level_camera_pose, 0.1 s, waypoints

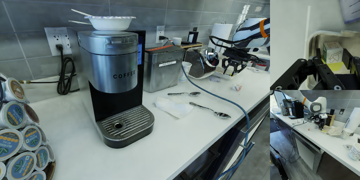R 652 333 843, 3 99 17, -65 -11 75, 44. Camera 367, 1 49 87, 100 -1 0
R663583461503599517435489575044

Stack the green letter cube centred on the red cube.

R663584462502598519434487574045
